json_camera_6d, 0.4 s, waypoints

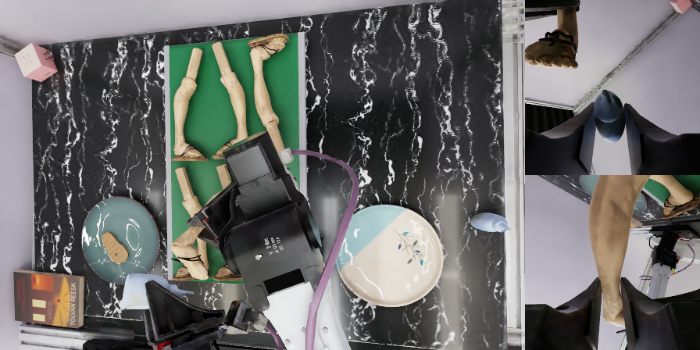R -96 77 499, -54 7 84, 53 80 28, 20. L -160 170 471, -28 -92 26, -47 37 80, 29. Camera 705, -20 1 -98
{"right": {"position": [-0.096, 0.077, 0.499], "rotation": [0.648, -0.601, 0.468, 0.534, 0.797, 0.282], "gripper": 0.020}, "left": {"position": [-0.160, 0.170, 0.471], "rotation": [0.839, -0.103, 0.534, -0.467, 0.366, 0.805], "gripper": 0.029}}

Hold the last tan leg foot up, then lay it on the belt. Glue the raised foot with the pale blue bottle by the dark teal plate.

{"right": {"position": [-0.090, 0.070, 0.505], "rotation": [0.671, -0.611, 0.420, 0.539, 0.791, 0.288], "gripper": 0.000}, "left": {"position": [-0.227, 0.181, 0.485], "rotation": [0.929, -0.260, 0.264, -0.212, 0.214, 0.954], "gripper": 0.000}}
